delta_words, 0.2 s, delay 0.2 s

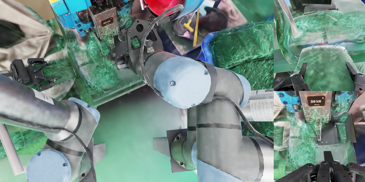R 4 497 248, -27 79 56, 90 0 43, 0. L -316 753 286, 74 53 42, 40 16 -90, 63. Camera 791, 5 97 25, 100 -5 0

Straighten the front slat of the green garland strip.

R right 0 tipaway 0 open 1 L right 5 up 3 away 1 tipaway 1 cw 1 tipright 3 close 40
